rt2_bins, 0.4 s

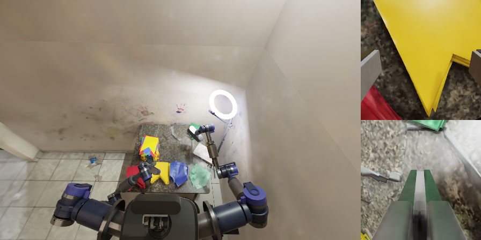R 672 -189 151, 36 19 -92, -60 -70 -38, 0. L 356 133 132, 29 -11 -95, -44 -90 -3, 68. Camera -96 -66 1356, 63 -1 -78, 1 -100 2

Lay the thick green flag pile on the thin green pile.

0 189 112 103 86 84 188 255 128 128 128 128 128 128 64
